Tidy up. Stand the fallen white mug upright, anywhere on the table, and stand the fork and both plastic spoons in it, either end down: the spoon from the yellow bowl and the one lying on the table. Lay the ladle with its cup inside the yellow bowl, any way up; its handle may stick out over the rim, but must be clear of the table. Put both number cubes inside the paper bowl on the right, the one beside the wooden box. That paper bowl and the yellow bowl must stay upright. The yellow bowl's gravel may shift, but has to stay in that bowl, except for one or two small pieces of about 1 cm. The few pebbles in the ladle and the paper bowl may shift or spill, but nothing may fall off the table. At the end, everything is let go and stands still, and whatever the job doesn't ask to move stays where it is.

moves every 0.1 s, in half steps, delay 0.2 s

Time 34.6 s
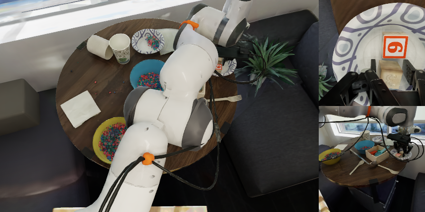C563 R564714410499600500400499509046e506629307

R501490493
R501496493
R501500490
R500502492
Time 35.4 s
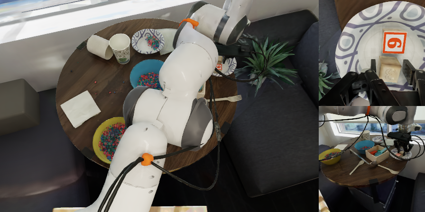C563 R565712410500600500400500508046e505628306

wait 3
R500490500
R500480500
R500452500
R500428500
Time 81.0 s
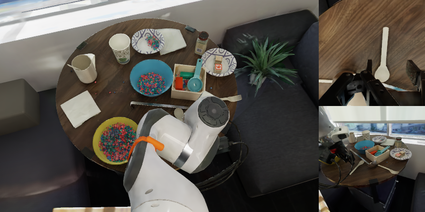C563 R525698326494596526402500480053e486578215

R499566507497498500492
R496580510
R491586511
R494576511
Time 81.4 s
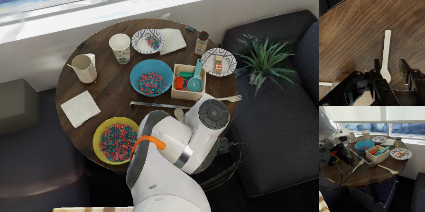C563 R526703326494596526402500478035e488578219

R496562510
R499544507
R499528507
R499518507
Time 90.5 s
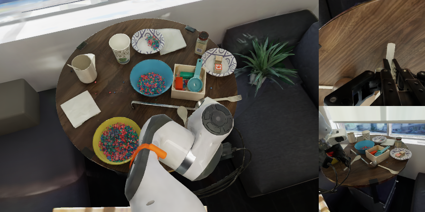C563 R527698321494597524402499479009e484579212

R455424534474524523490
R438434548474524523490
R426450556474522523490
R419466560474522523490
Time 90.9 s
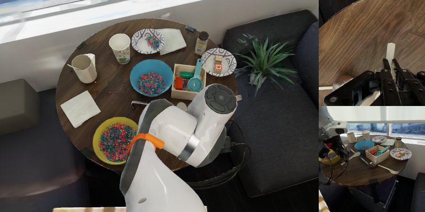C563 R522689323488598515401490491009e484579212

R420474565473522521490
R420478568473520521490
R440486556477516517490
R439486558477516517490
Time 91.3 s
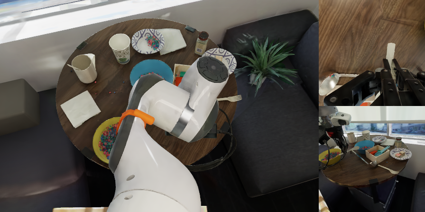C563 R510683330480598507402480503009e484577218

R433484558476516518490
R422478563476518521490
R438482556479514518490
R435482559477516517490
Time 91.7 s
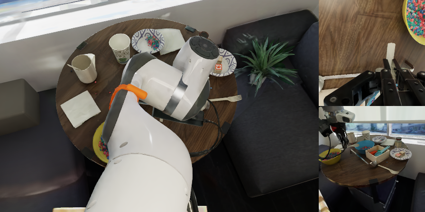C563 R500680335473596501405473513009e484576226

R432480562476516518490
R420478568474518520490
R435482559479514515490
R432484562479514515490
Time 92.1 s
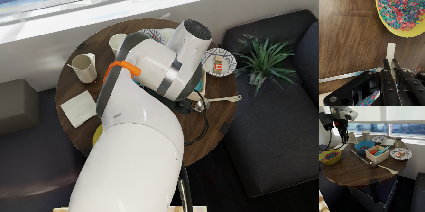C563 R491677341465594495409467524009e483575235

R428482563477516517490
R419478569474520520490
R437484559479514515490
R435484562476514515490
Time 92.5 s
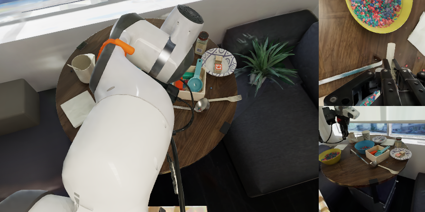C563 R481674347458590490413464534009e482575243

R428484563472516514490
R426480565470516515490
R418480570465516515490
R415480573460516514490
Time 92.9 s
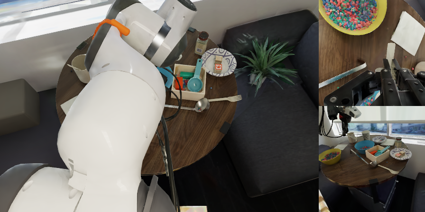C563 R472671353451586484419462545009e480577252

R429486568465514513490
R428488572463514511490
R422486572459516513490
R432486565465512513490
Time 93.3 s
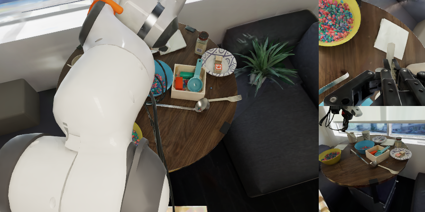C563 R461667359444579475426466558009e477580263

R428486569463512511490
R423484570462514513490
R432486565466512511490
R429486568463512511490
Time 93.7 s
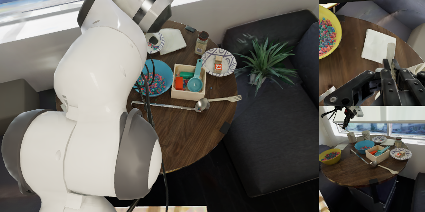C563 R451664365438570466433473569009e475585275

R426486570462514513490
R435488565466512511490
R432488568463512511490
R428486569462514513490
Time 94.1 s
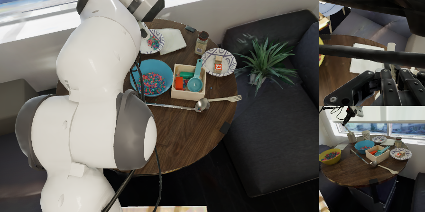C563 R441660371431561461440482578009e473591285

R433486563466512511490
R432488565466510511490
R428486566467510513490
R426486565473508510490
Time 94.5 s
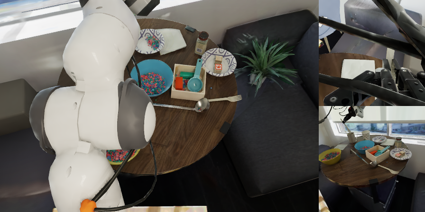C563 R431657378425551457447493584009e472598293

R430488560482504507490
R443502553489500506490
R453512546493498504490
R470536538494496503490
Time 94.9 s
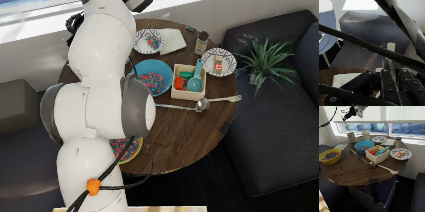C563 R422654385422544456451500587009e472605300

R483558531496496504490
R493578527496498504490
R498588524
R500594525
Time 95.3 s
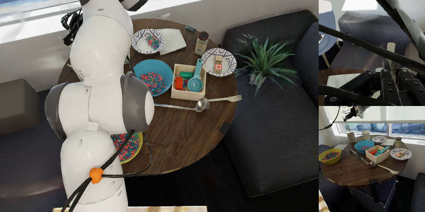C563 R420659388422544455451502587009e471610303

R500594525
R497576525504498504490
R494568523506498503490
R493560524506498503490
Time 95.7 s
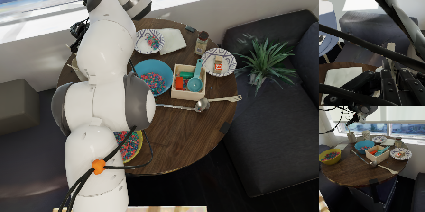C563 R422670388422542454451504587009e472614306

R491554523506498503490
R493552521506498503490
R493548521504498501490
R494544520
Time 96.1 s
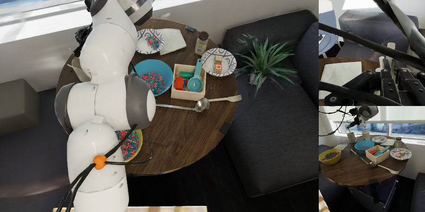C563 R422675389422541454451503587009e472617308

R493542521506498500490
R493542521507498501490
R493544518507498501490
R493540518506496500490
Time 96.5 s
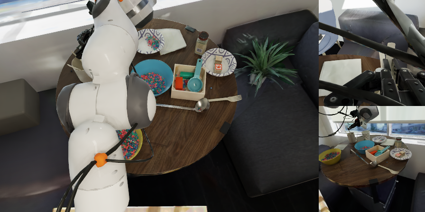C563 R423678390421541454451503587009e472618309

R493536516
R491532517
R491528514
R491526514
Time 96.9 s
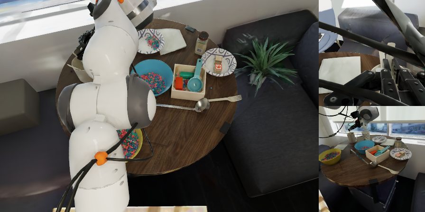C563 R423680390422542454451503587009e472619309

R491526514504498501520
R491526514504498501520
R493524513504498501520
R494518511504498501512
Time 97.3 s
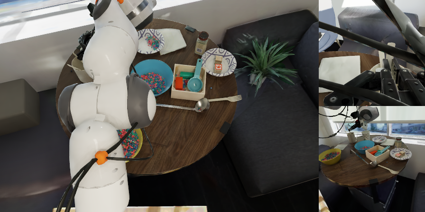C563 R422681390422542454450502587017e472621310

R497508508
R499500504
R500494503
R500494500
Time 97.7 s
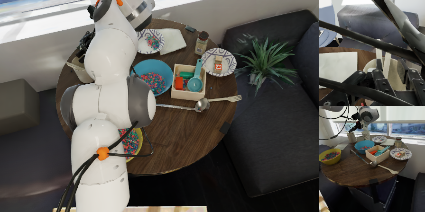C563 R422685392422542454449501586030e472623311

R500496497
R499498496
R499498496
R499498496
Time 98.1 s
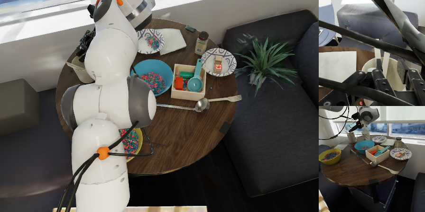C563 R422684392422542454449500586030e472623311

R499498496
R499498496
R499498496
R499498496
R499498496
R499498496
R500496497
R500496497
R500494497
R499494499
R499494499
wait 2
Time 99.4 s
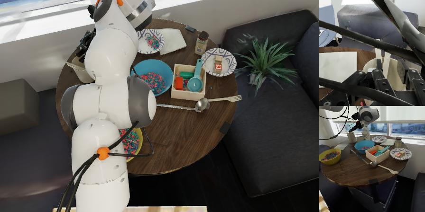C563 R422684392422542454449500586030e472623311

hold
hold
hold
R504494504
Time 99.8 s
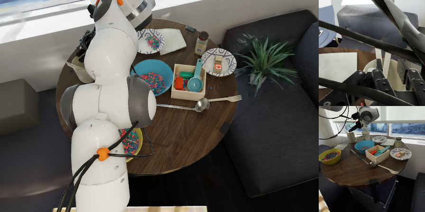C563 R422683392422542454450500586030e472622311

R510484507
R523466514
R537450520
R549448516507492499500
R559454509514486497500
R564476496524478496514
R567500485534468495514
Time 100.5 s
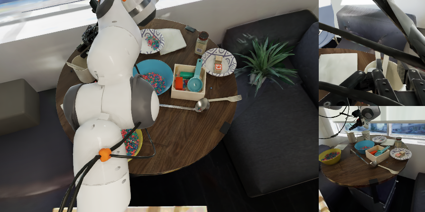C563 R427676394422543455449497586030e474622310

R568516475540464495511
R568520469542460495500
R568520466544460493500
R568518464544462493500
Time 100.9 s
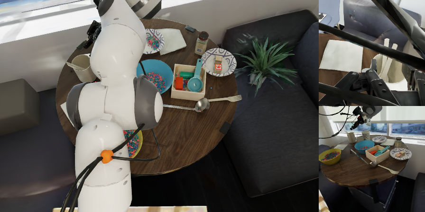C563 R435676392428552454438483577043e476620309

R565518464544462493500
R564518465545464492500
R564518465547464493500
R565520464547464493500
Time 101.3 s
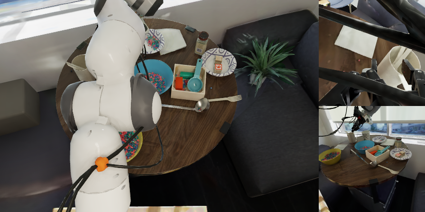C563 R444678388438563453425470559043e475613305

R565518461545464495500
R565518461545464495500
R565516461545464495500
R565516461548464495500
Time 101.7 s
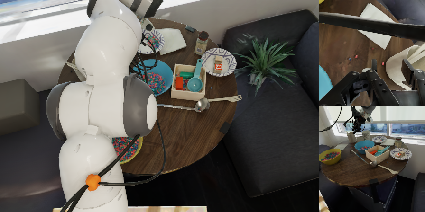C563 R453681384447574459416460538043e473603298

R567516459548464495500
R567514459547464496500
R567512459545464495500
R567512459545464495500
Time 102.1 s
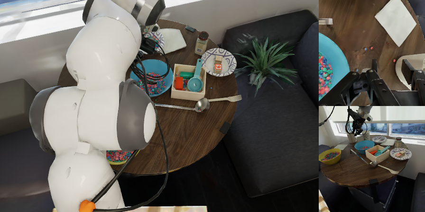C563 R461684380454583468411456514043e473594289

R567512462544462493500
R565510464542460492500
R565510464537456486500
R567508465531452483500
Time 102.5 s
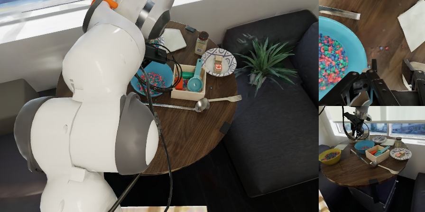C563 R470686375459589478411457489043e474587279

R567508468528450480500
R567508473526450477500
R568508475526448477500
R569506476523448477500
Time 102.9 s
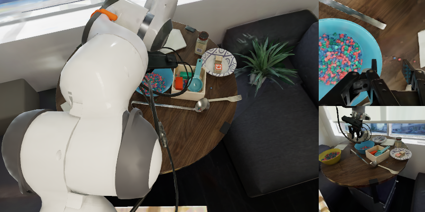C563 R479688370471594483413466464043e475582271

R569506476523448477500
R571504478523448477500
R569504476523448477500
R569502476523448477500
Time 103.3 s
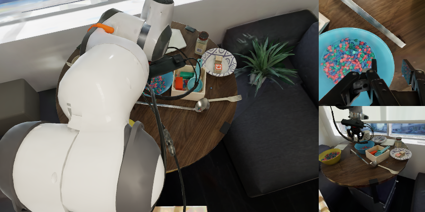C563 R487691366485598486422480441043e476580265

R567502476523448477500
R567500476523448477500
R567500476523448477500
R568498478524448479500
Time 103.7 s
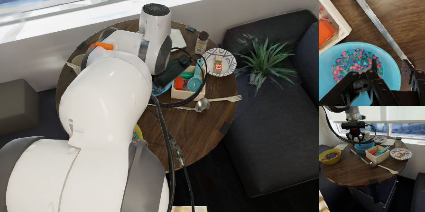C563 R496693362498600494437494423043e478578258

R568498478523448480500
R569498476521448479500
R569496476521450479500
R565494481520454480500
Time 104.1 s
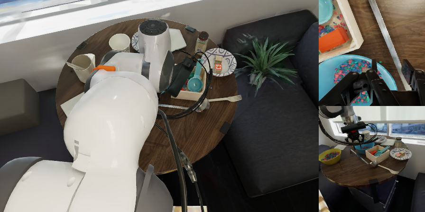C563 R504696358508600504457507410043e480576250

R554492486517462483500
R548490489514466486500
R544488493513470487500
R542488497511474489500
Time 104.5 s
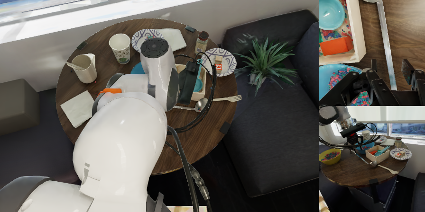C563 R511697354515598513476517404043e482575244

R541486499510478490500
R538486502510480490500
R538486502510482490500
R538486502510482490500
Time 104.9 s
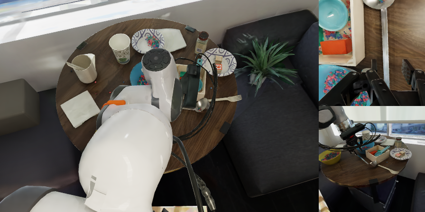C563 R513698352516597519486521403043e483575241

R537486503509484492500
R533484504506488492500
R530484507504492493500
R525482509504494493500
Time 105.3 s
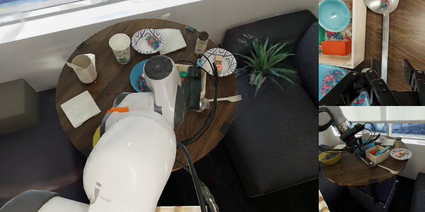C563 R515698351517596522493524403043e483575239

R525482511504494496500
R525482511504494496500
R525482511504496496500
R523486509
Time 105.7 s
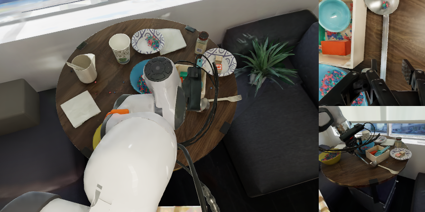C563 R516698351517596523494524403043e483575239

R517488509
R510492507
R506496506
R503500506
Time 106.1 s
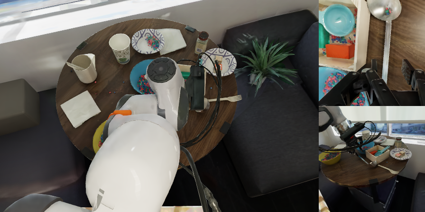C563 R518696352518595525496526404043e483575238

hold
hold
hold
R500504500
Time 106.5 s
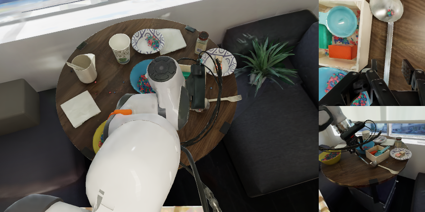C563 R518696352519595525496526404043e483575238

R500504500
R500504500
R500504500
hold
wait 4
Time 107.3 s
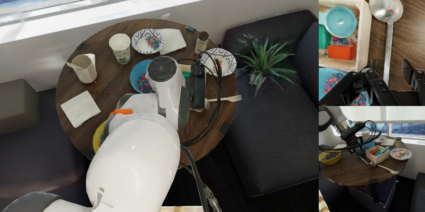C563 R519696352519595525496526403043e483575238

hold
R500506500494500500481
R501514501490502501481
R503530503482504501484
R504544507475504503493
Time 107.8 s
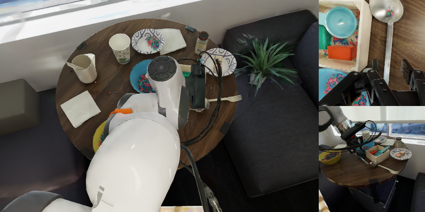C563 R519697352519595523496525403031e483575240

R504554510475504503500
R506560514477504503500
R507562513486502503500
R506560511492502503500
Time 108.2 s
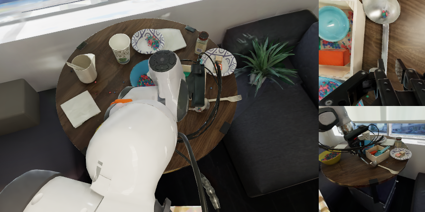C563 R520703352520597513494514401024e482576248

R506550509
R504540513
R501526513
R500516511
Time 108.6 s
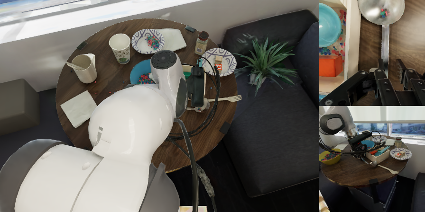C563 R521711353520598508493509401024e481578256

R499508510
R497502508
R496500507
R496500507
